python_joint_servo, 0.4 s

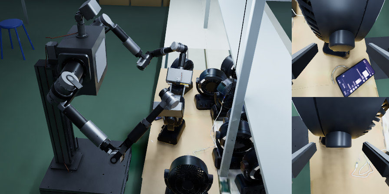R joints 144 -71 -112 -91 63 111 -44, 494 -182 200, 12 46 -88, 99 -10 9, 67. L joints -131 -87 131 -93 -62 91 37, 519 46 200, -10 -65 -76, -99 10 5, 68. Camera 501 -1561 1284, -8 82 -56, 99 10 0
right.servo_j([2.506, -1.243, -1.947, -1.594, 1.094, 1.942, -0.773])
right.gripper.move(0.067)
left.servo_j([-2.281, -1.514, 2.278, -1.619, -1.083, 1.590, 0.645])
left.gripper.move(0.068)

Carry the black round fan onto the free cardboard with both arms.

right.servo_j([2.490, -1.243, -1.957, -1.589, 1.084, 1.921, -0.784])
right.gripper.move(0.066)
left.servo_j([-2.267, -1.518, 2.285, -1.609, -1.072, 1.575, 0.657])
left.gripper.move(0.066)
